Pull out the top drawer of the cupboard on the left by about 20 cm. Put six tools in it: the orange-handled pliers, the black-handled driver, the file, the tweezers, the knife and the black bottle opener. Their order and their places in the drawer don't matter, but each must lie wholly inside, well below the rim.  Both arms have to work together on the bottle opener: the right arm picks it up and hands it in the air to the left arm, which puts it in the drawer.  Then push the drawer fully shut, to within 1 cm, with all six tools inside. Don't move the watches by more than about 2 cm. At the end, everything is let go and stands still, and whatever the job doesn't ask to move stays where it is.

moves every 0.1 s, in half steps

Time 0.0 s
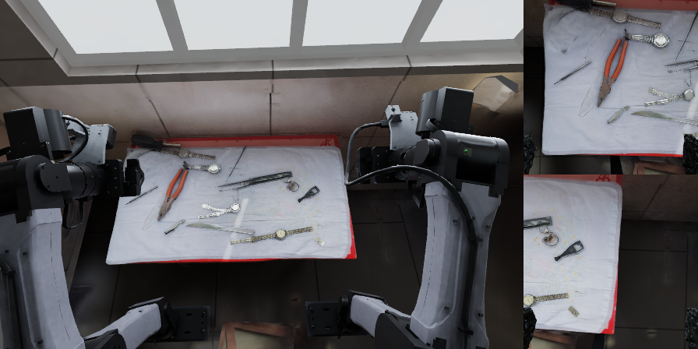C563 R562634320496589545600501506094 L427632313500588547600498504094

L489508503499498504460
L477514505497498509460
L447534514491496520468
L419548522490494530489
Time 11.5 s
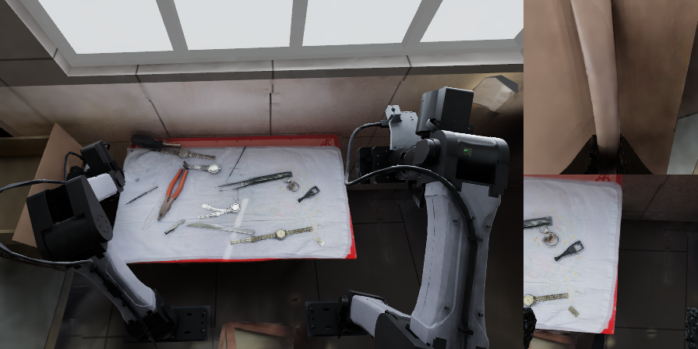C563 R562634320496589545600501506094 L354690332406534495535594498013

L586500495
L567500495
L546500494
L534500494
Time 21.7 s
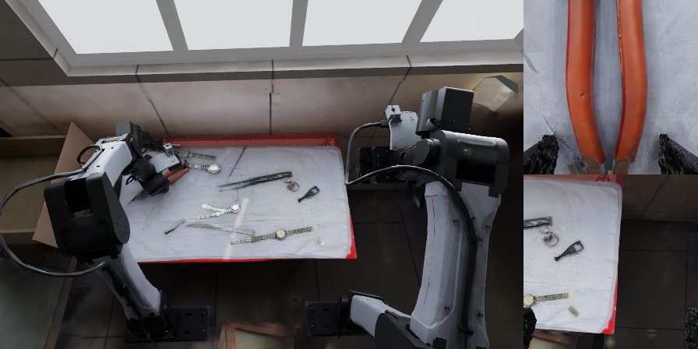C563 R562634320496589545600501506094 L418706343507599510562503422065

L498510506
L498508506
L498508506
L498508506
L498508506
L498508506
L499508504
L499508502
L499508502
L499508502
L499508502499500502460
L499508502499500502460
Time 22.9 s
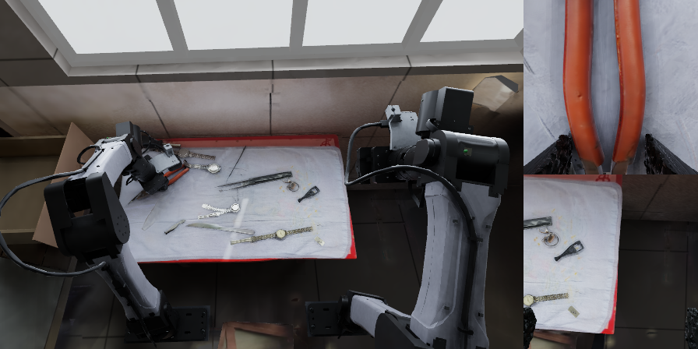C563 R562634320496589545600501506094 L418706343508599510562503422042

L497508503501500503460
L497508501499500502465
L497508501499500502465
L497506501499500502465
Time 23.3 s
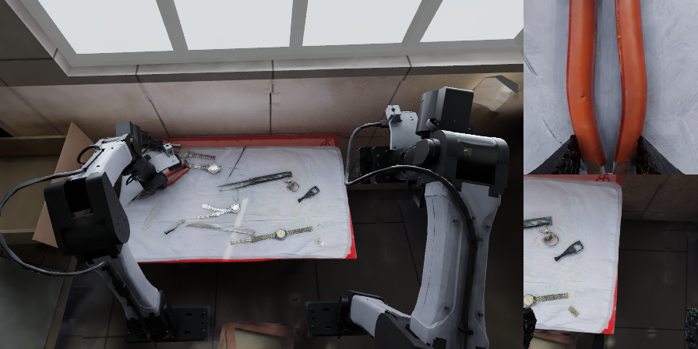C563 R562634320496589545600501506094 L418706344508599510562503422036

L497506501
L497508501
L497508501
L497508501
L497506501
L497508501
L497506501
L497508501
L488502485
L477498467
L471464461
L465432453498498506490
L449382451496486511490
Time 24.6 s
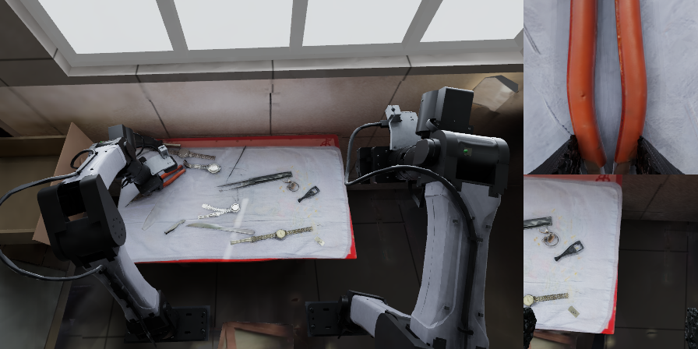C563 R562634320496589545600501506094 L415706341509599512563503423036

L439336450498476518490
L427294459507466523490
L416276466512458527490
L409282455511450529490
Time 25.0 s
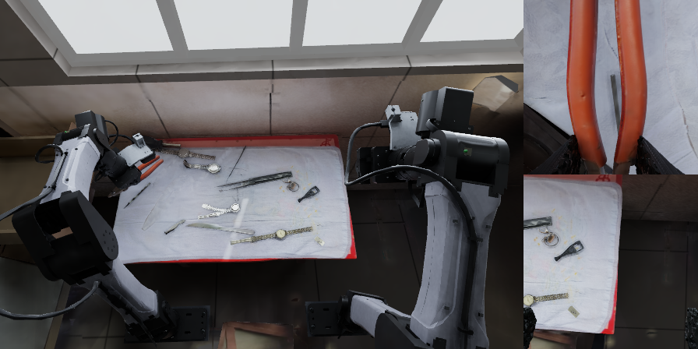C563 R562634320496589545600501506094 L403684339499599516573512433036

L408300442506448527490
L394326433504444527490
L380342431503442528490
L360374433505440529490
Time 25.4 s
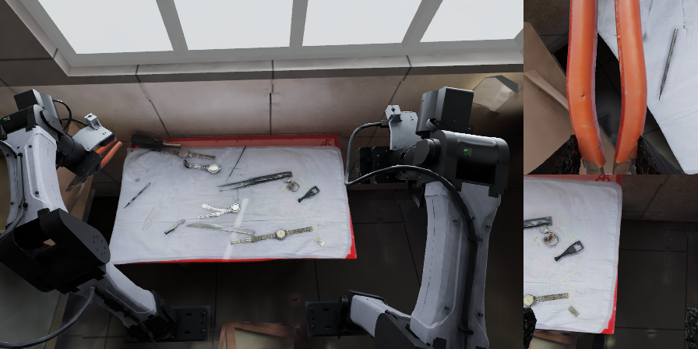C563 R562634320496589545600501506094 L385662336484597520585524454036

L348406437503440528490
L341450447501444528490
L336470454503446528490
L336472461507448530490
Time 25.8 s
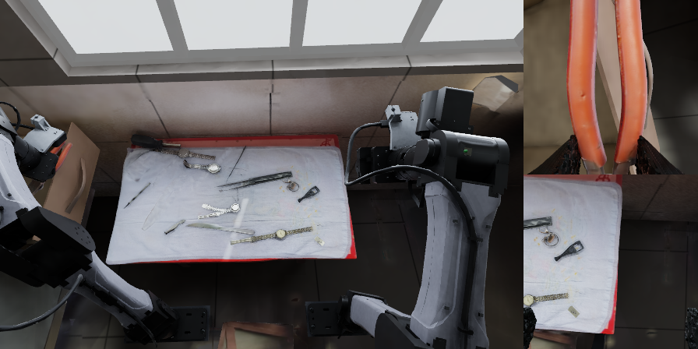C563 R562634320496589545600501506094 L360660329471595514592531477036

L330460471513448536490
L336466481517452539490
L347482485515456539490
L378510487513466532490
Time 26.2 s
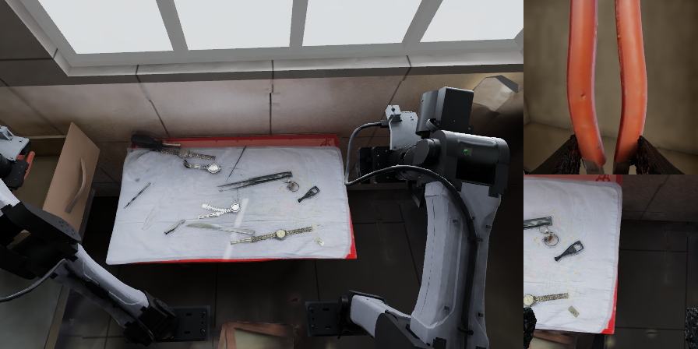C563 R562634320496589545600501506094 L337666325461592508592540497036

L399528494510474528490
L425536498509482524490
L440544503508486521490
L446544505508488520490
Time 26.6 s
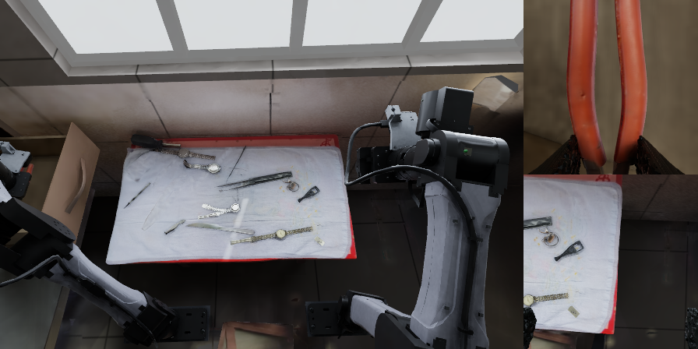C563 R562634320496589545600501506094 L329682324459591506591541502036

L446540505506490519490
L441528506508490521490
L439520505508492521490
L444510505506492519490
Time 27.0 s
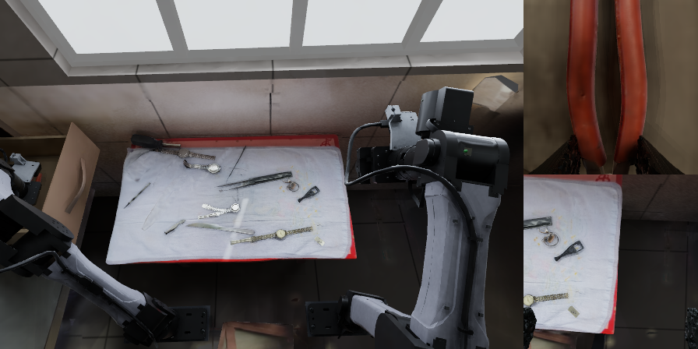C563 R562634320496589545600501506094 L325695324459591505591541504036

L446502505506494519490
L456482505506494519490
L465472505505496516490
L474474502502496513490
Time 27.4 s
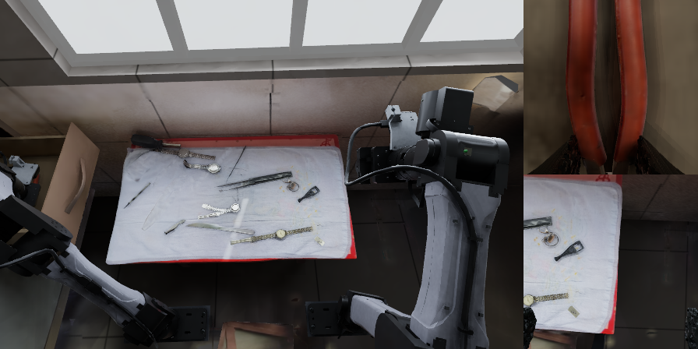C563 R562634320496589545600501506094 L321698324456590507590543506036

L479474499500496513490
L479474499500496513490
L479474499500496513490
L481474500501496511490
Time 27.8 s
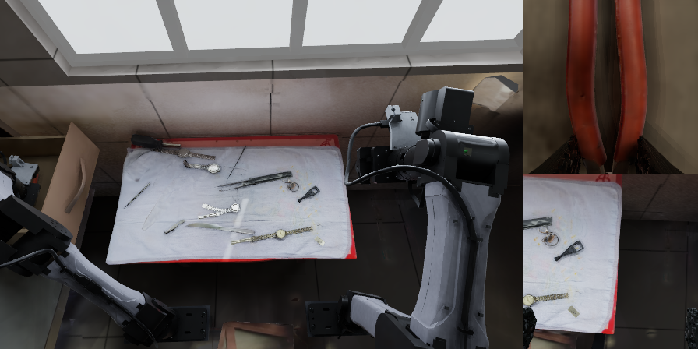C563 R562634320496589545600501506094 L321698325455589507589545506036

L484474499501496511490
L487476500501498509490
L489476501502498507490
L493478502
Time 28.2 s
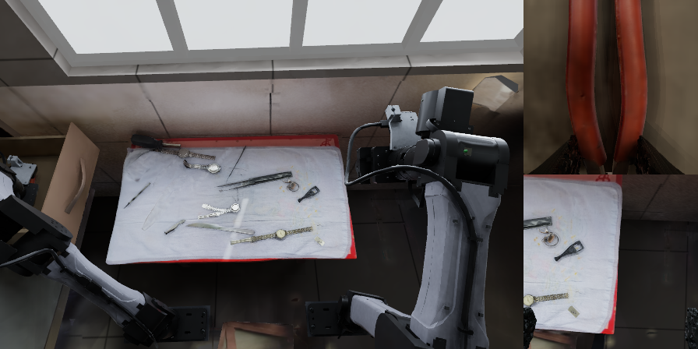C563 R562634320496589545600501506094 L319697324453588505588547506036

L495480503
L495480503
L497482503
L497484501
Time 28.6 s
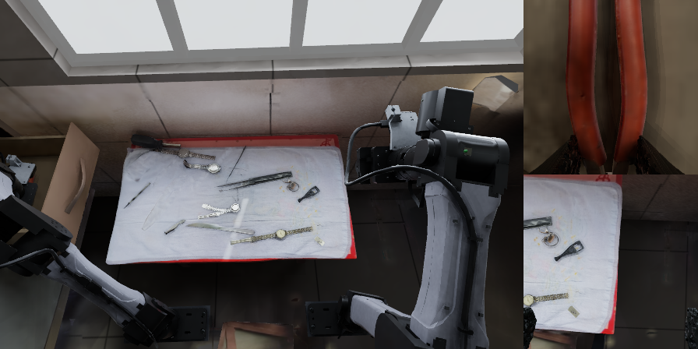C563 R562634320496589545600501506094 L319696324452588506588548507036

L499488502
L499488502
L499488502
L502492501
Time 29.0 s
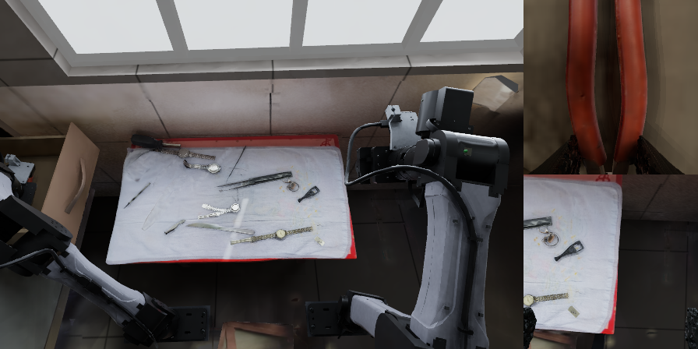C563 R562634320496589545600501506094 L319696324452587506587548507036

L502494501
L503494499
L503494499
L503494499
L503494499
L503494499
L503494499500500500514
L503494499500500500511
L503494499500500500510
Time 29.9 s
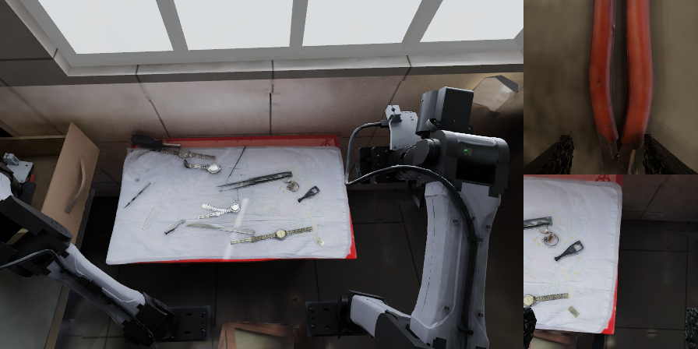C563 R562634320496589545600501506094 L318693325450587507587549507047

L503504499
L505520497
L505530497496500494500
L513508498497500495500
L522488499497500495500
L534450499
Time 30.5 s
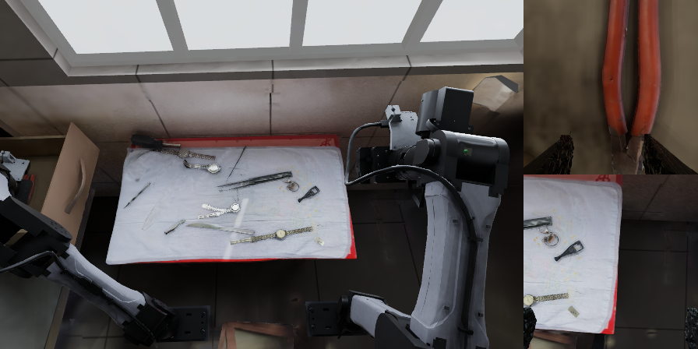C563 R562634320496589545600501506094 L318691325450586507586550508047

L543414497
L547374499
L550350502502500501500
L571356496499504497500
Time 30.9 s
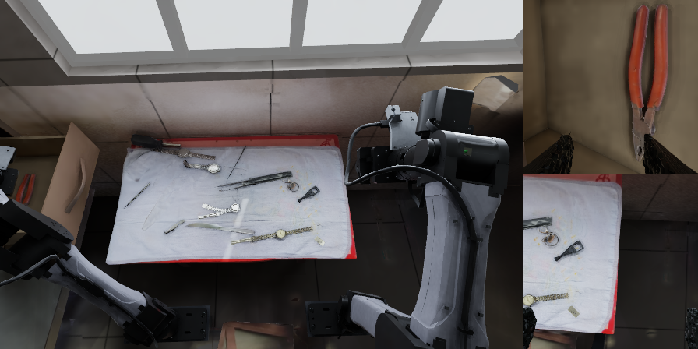C563 R562634320496589545600501506094 L321672326447584510585552509047

L589376487495506490500
L624412482491516482500
L650436480490524478500
L676472478490534472500
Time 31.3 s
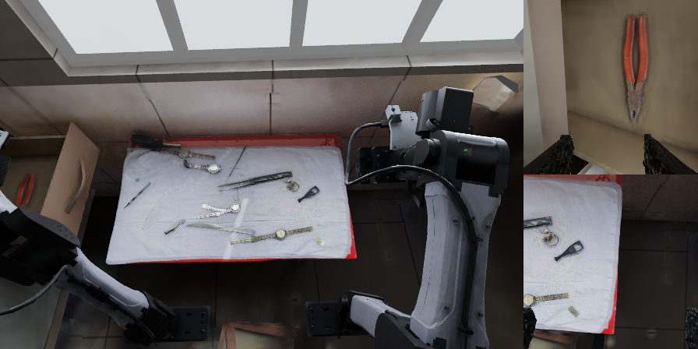C563 R562634320496589545600501506094 L335653324448585513585552503047

L685494483493542470500
L689514489496546469500
L690524493498550468500
L689528495500552468500
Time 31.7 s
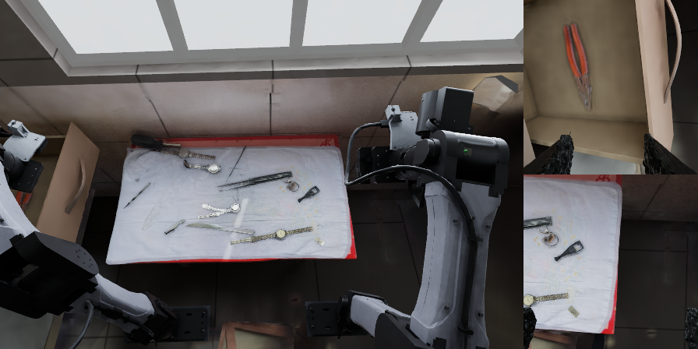C563 R562634320496589545600501506094 L362650320460589521589543485047

L689528495501554471500
L685540489501554471500
L684552485501554471500
L675572480502554469500
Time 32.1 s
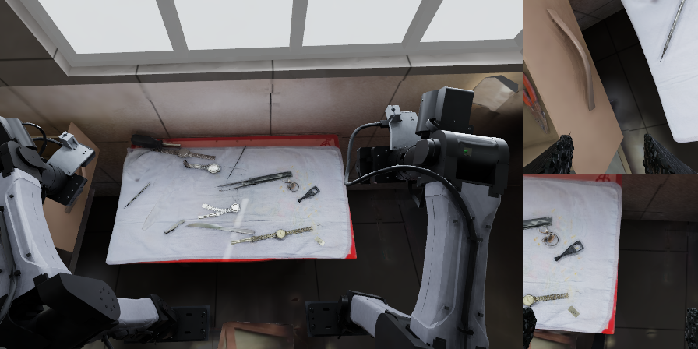C563 R562634320496589545600501506094 L389654316476593528586534463047

L667582479504554470500
L657594478505552472500
L651598476507552473500
L647602477507552473500
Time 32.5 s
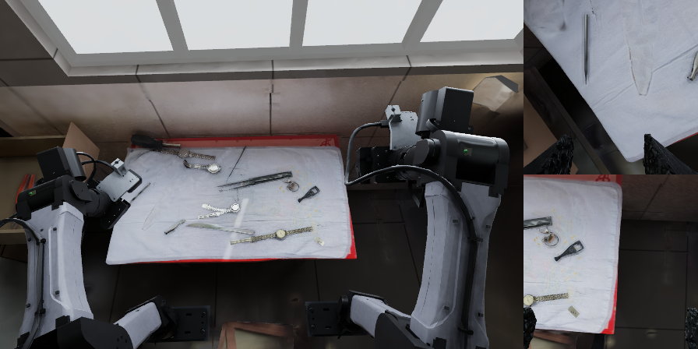C563 R562634320496589545600501506094 L412669310493595532578525443047

L642602478509550473500
L621610485508542475500
L601618489508536477500
L568606499508524484500
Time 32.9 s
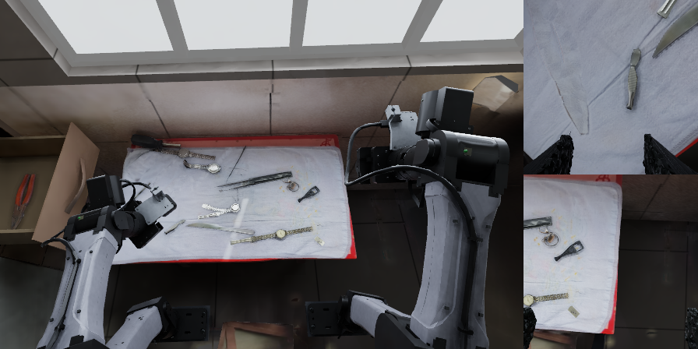C563 R562634320496589545600501506094 L428686304506594532568520429047

L546590507507516485500
L529552514508512488500
L525530514506510489500
L525520506501508490500
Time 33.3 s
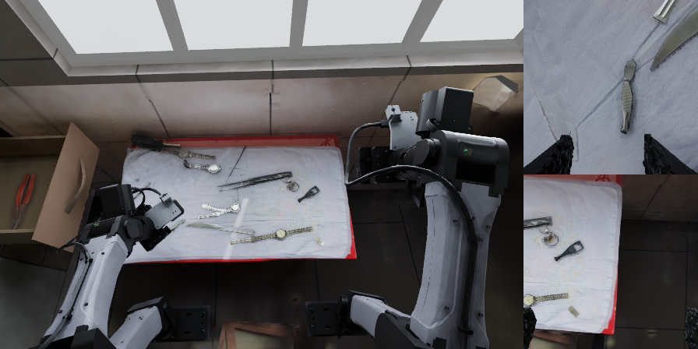C563 R562634320496589545600501506094 L429692307507593537566524429047

L527520496497508489500
L527524488494508487500
L528526486492508487500
L523522487493508489500
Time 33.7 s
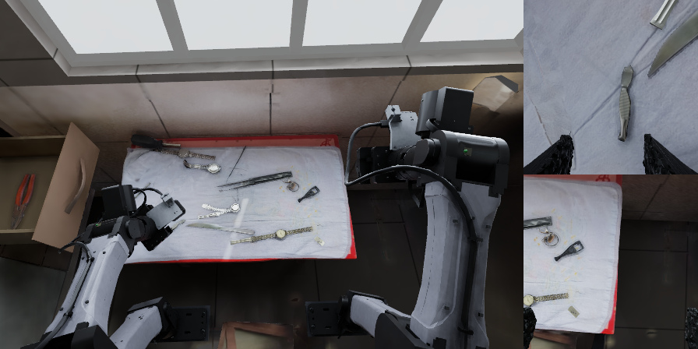C563 R562634320496589545600501506094 L431694306510593537566521428047

L518514491494506492500
L510504495
L505502497
hold
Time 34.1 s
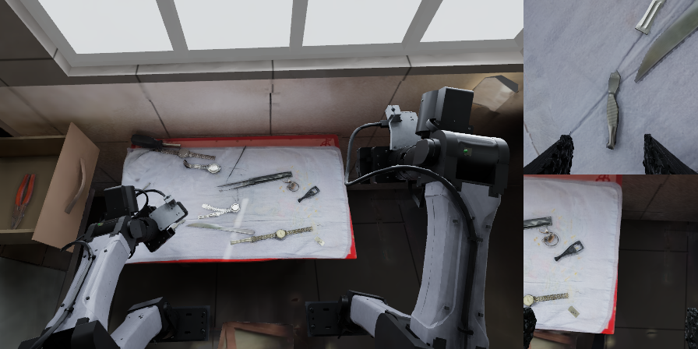C563 R562634320496589545600501506094 L433695306514593535565519426047

hold
hold
hold
L499510504494500500489
L501520511487502500489
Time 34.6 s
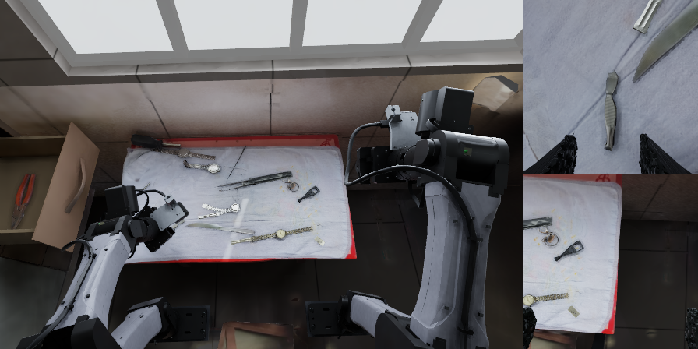C563 R562634320496589545600501506094 L433697305515593533564516425039

L501532517481504500494
L496526526482504503500
L489518532486502504500
L486512529492500506500
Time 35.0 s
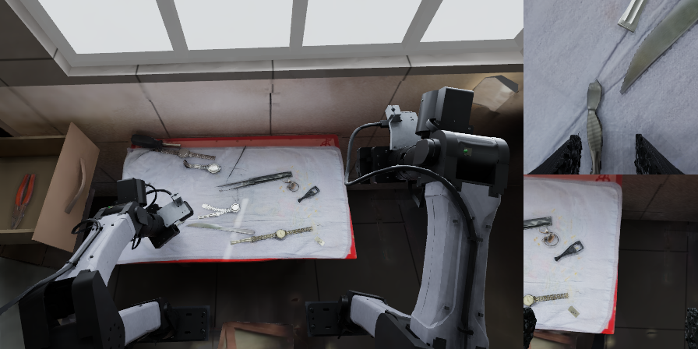C563 R562634320496589545600501506094 L435703307519596520562504422036

L484510522494498506500
L484508518494498506500
L484508518493498508500
L484506518493498508500
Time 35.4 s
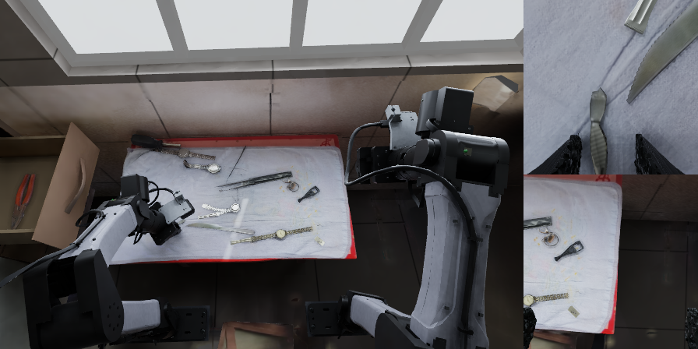C563 R562634320496589545600501506094 L435706308520597515562500421036

L482508515497498509500
L481510513499498508500
L482510509499496508500
L483510507499496508500
L483510507499498508500
L483510507499498508500
L483510507499496508500
L483510507499496508500
L483510507499496508500
L483510507499498508500
L483510507499496508495
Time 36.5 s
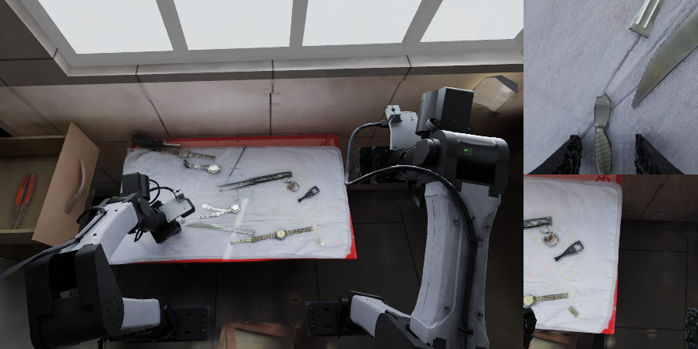C563 R562634320496589545600501506094 L435706309520597515561499421035

L483510507499496508495
L484510505499498508493
L484508503497498508493
L485510501497498508493
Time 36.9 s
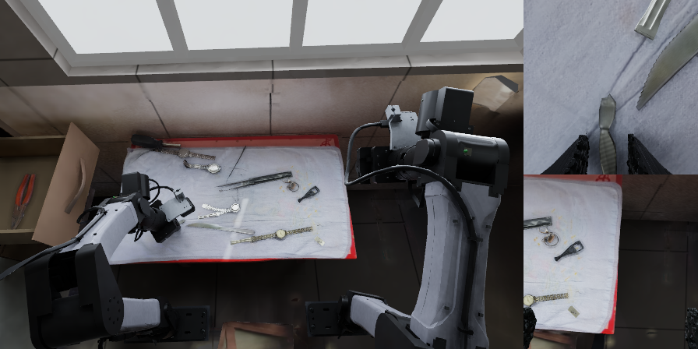C563 R562634320496589545600501506094 L435706309519597515561500421026

L485510501497496508493
L485508501497496508493
L485508499497498508493
L485508499496498507493
